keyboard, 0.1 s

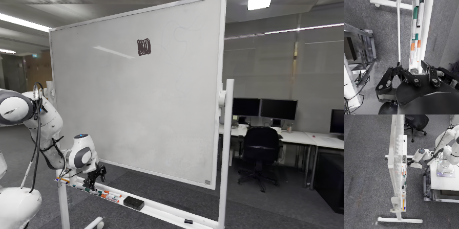R -428 582 920, 10 96 25, 39 -27 88, 66. Camera 705, 0 16 99, 100 -1 0

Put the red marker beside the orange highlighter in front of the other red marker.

> z21
